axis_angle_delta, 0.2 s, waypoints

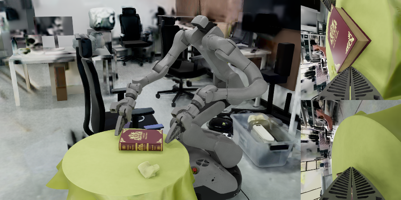R 658 285 32, 50 71 -49, -28 -41 -87, 0. L 427 443 26, 77 32 -55, -50 -22 -84, 0. Camera 970 1691 748, -32 -88 -34, -94 34 0

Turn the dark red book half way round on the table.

right position: -0.1 0.0 -0.2; rotation: -0.47 0.74 0.47 0.3; gripper: 0.0
left position: 0.0 0.2 0.2; rotation: 0.47 -0.44 0.76 0.5
